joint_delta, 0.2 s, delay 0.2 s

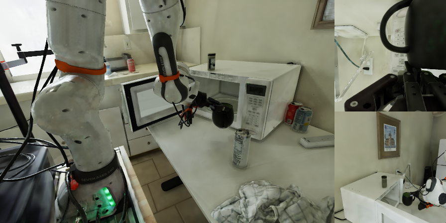R joints -17 16 38 -143 -123 120 150, 570 75 185, 82 -41 -40, 44 90 -4, 7. Camera 45 -461 519, 36 84 -42, 90 -43 -8

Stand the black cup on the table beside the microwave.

R519555528514688351522494
